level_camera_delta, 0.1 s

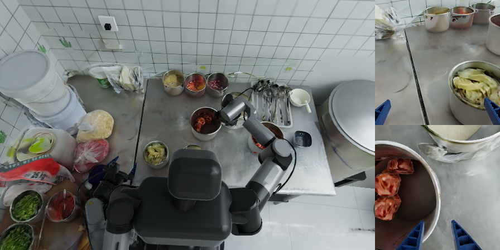R 206 1119 592, -5 97 25, 92 14 -37, 31. L -320 1107 358, 31 30 90, 94 2 -33, 101. Camera 1311, 0 89 46, 100 0 0

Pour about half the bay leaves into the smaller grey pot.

R501482497501500501524
